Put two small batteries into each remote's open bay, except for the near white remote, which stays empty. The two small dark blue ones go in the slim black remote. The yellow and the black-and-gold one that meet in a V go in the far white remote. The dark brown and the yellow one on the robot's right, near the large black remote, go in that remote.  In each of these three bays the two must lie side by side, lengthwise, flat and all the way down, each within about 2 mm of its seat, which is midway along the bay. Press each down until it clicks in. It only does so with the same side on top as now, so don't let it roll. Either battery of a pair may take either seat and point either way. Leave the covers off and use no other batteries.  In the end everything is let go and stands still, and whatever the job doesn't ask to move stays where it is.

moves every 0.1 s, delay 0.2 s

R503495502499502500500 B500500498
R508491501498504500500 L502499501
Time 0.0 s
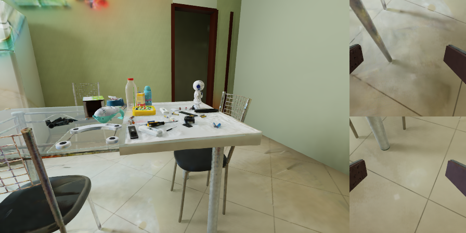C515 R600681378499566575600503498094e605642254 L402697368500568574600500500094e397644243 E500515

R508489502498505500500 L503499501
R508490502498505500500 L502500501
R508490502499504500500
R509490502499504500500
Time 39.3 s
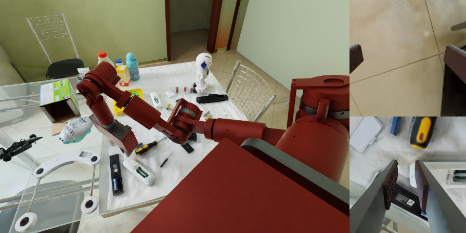C545 R453638340508599508575499434019e503599330 L397753184483597518572500569094e441631133 E454545

R506500513502512499500e501498504
R502499505501504499500e500498501
hold
hold
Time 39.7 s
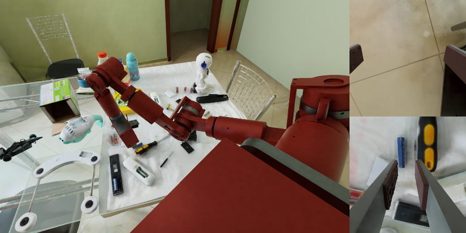C545 R457639348512599509556501417019e504599333 L397753184483597518572500569094e441631133 E454545

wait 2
R497501502499498501500
R494502504499496501500
R495502503500496500500
R498503501
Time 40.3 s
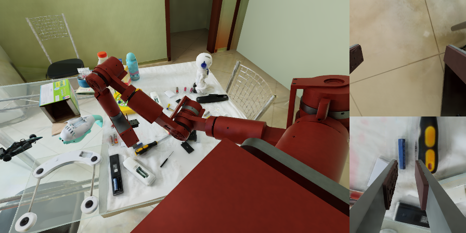C545 R457639349512599508557500418019e504598333 L397753184483597518572500569094e441631133 E454545

R500505500
R500505500
R500504500
R500504500
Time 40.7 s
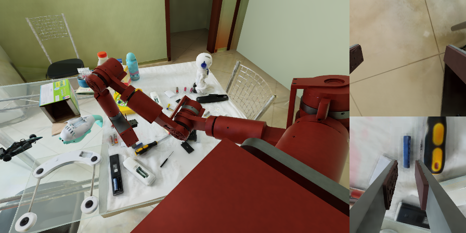C545 R456641350512599509559500419019e504598334 L397753184483597518572500569094e441631133 E454545

R500504500
R500504500
R500504500
R500504500
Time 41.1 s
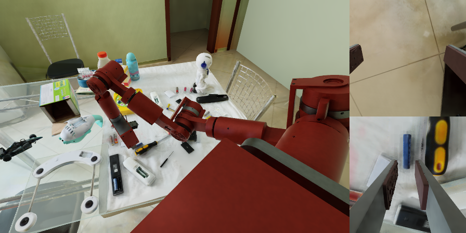C545 R455643350511599509559500419019e505599333 L397753184483597518572500569094e441631133 E454545

R500504500
R501504500
R500504500
R500504500
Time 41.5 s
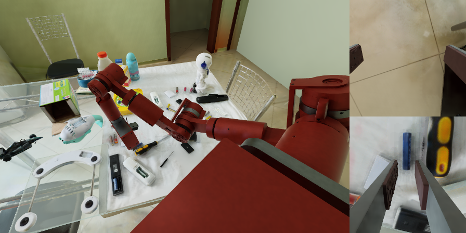C545 R456645350512599508559500419019e505600333 L397753184483597518572500569094e441631133 E454545

R500503500
hold
hold
hold
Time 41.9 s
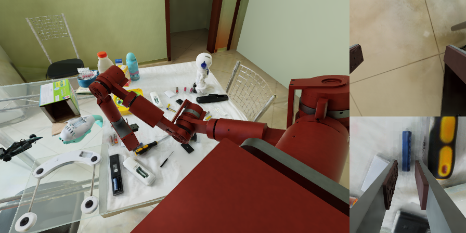C545 R455646350511599508559500419019e506601333 L397753184483597518572500569094e441631133 E454545

hold
hold
R500501500
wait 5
R500500500500500500481
R500500500500500500481
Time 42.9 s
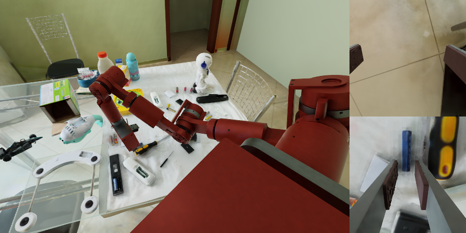C545 R455647350511599508559500419019e506601333 L397753184483597518572500569094e441631133 E454545

R500500500500500500493
R500500500500500500493
R500500500500500500493
R500494500498500503493
R499487500497500505493
R500492500498500503493
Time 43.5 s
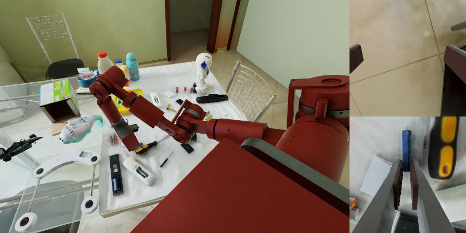C545 R455647350511599508559500419008e506601332 L397753184483597518572500569094e441631133 E454545

R500492500498500503493
R500488500497500504493
R500486500496500504493
R500486500496500505493
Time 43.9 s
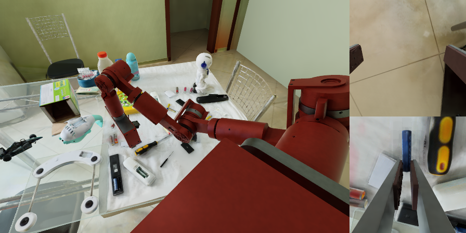C545 R455642350504600505559501419008e507602334 L397753184483597518572500569094e441631133 E454545

R500491500498500503493
R500497500
hold
hold
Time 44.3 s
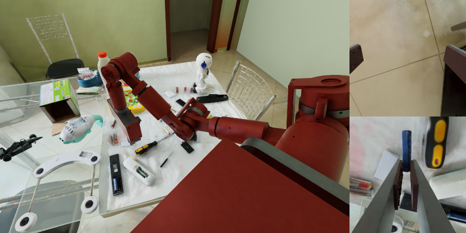C545 R455638350499600501559501419008e508601336 L397753184483597518572500569094e441631133 E454545

hold
R499500496500497500493e500500499
R496499488500489501493e499501496
R493497477500480502493e497501492
R491497466500472502493e495501489
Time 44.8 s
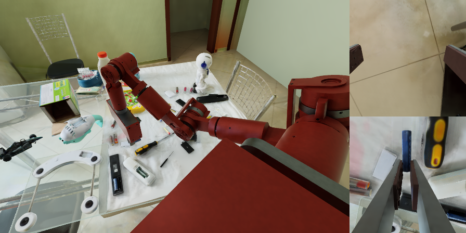C545 R454638349499600501562501422008e508601336 L397753184483597518572500569094e441631133 E454545

R491497458500465501493e494501487
R493497453501461501493e494501486
R496497451501460502493e495502485
R498497452500460502493e495502485
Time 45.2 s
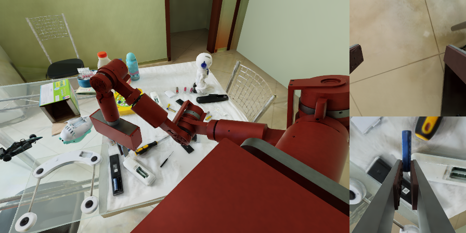C545 R451637333496600500591503459008e506602331 L397753184483597518572500569094e441631133 E454545

R501498456501463501493e495501486
R503498463501469501493e496501488
R504499472501476500493e497500490
R503500483500486500493e498500494
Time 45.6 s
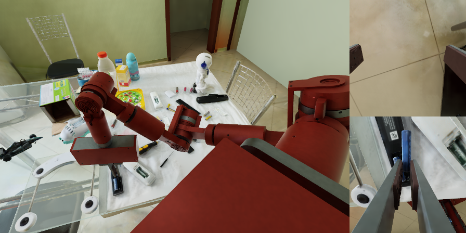C545 R450636313494600499599506516008e503603325 L397753184483597518572500569094e441631133 E454545

R501499493500495500493e499500498
hold
hold
hold
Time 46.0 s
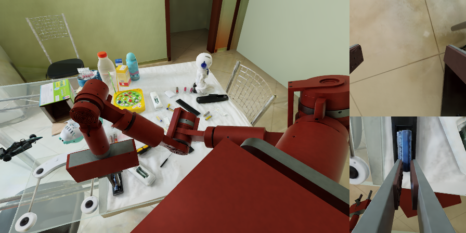C545 R451636307495600499594505534008e503603323 L397753184483597518572500569094e441631133 E454545

hold
R499502501
R499504502
R499504502
R499504501500501500493
R499503501
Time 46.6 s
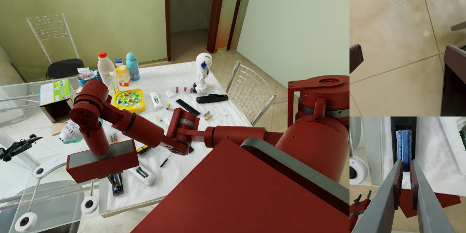C545 R451636307495600499594505534008e503604323 L397753184483597518572500569094e441631133 E454545

R499503501
R500502501
R500503501
R499504501
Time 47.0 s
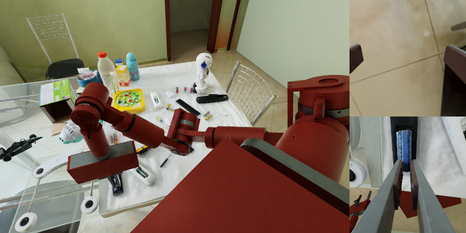C545 R451638307495600498594505534008e503604323 L397753184483597518572500569094e441631133 E454545

R500504501
R500504501
R500504500e502500506
R500503500e502499506
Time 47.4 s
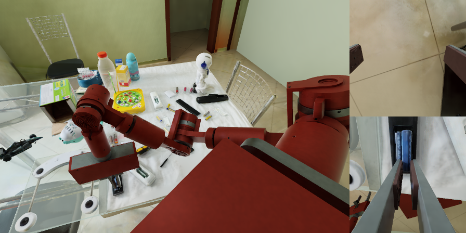C545 R451640307495600498594505533008e504605323 L397753184483597518572500569094e441631133 E454545

hold
hold
hold
hold
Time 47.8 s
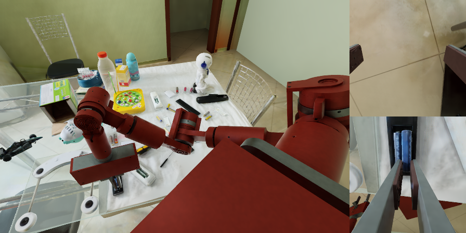C545 R451641307495600499594505533008e505606324 L397753184483597518572500569094e441631133 E454545

R500501500
R499503501
R499504500
R500504500
R500503500
R500503500
R500504500
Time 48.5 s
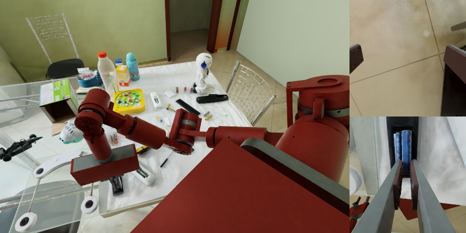C545 R450643307495600499594505533008e505606324 L397753184483597518572500569094e441631133 E454545

R500504500
R500504500
R500503500
hold
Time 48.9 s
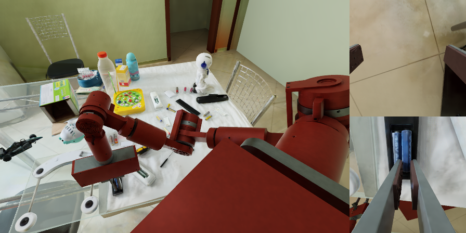C545 R450644307495600498594505533008e506607324 L397753184483597518572500569094e441631133 E454545

hold
hold
hold
R500499501499500500514
R500499500499500500511
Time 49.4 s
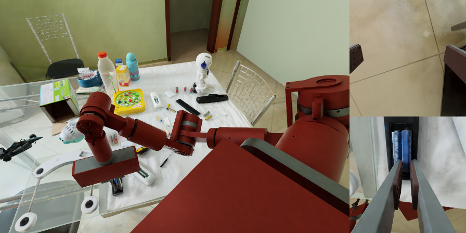C545 R450645307495600498594505533008e506607324 L397753184483597518572500569094e441631133 E454545

R500499500
R500498500
R500493500
R500489500501500499500
